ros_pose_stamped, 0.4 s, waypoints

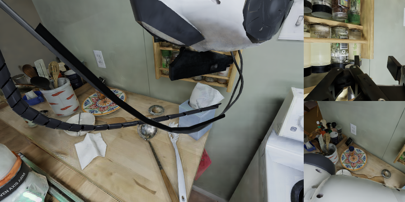R 490 -331 408, 73 63 -28, -66 75 -1, 50. Camera 32 -528 525, 68 43 -59, 48 -87 -8
pose: {position: {x: 0.4902, y: -0.3315, z: 0.4084}, orientation: {x: -0.282, y: 0.749, z: 0.208, w: 0.562}}
gripper: {position: 0.0495}

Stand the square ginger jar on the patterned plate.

pose: {position: {x: 0.5560, y: -0.4977, z: 0.4520}, orientation: {x: -0.236, y: 0.731, z: 0.198, w: 0.608}}
gripper: {position: 0.0496}
